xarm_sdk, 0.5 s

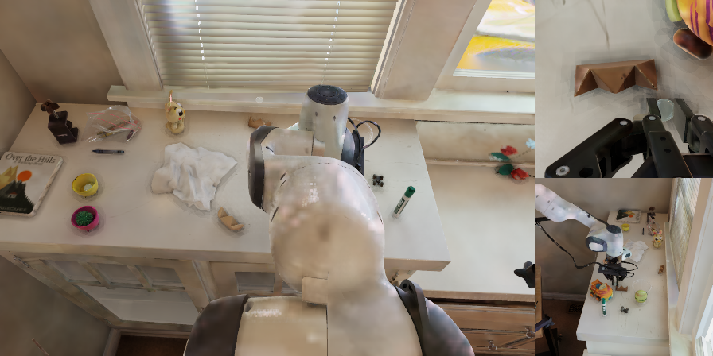R 561 -238 13, 0 0 -100, -90 43 0, 19. Camera 147 5 775, 55 -18 -82, -30 -95 0
arm.set_servo_cartesian([561.0, -237.9, 13.3, 179.9, -0.2, -115.7])
arm.set_gripper_position(186)

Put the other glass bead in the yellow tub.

arm.set_servo_cartesian([586.8, -173.1, 62.8, 180.9, 1.2, -115.7])
arm.set_gripper_position(4)
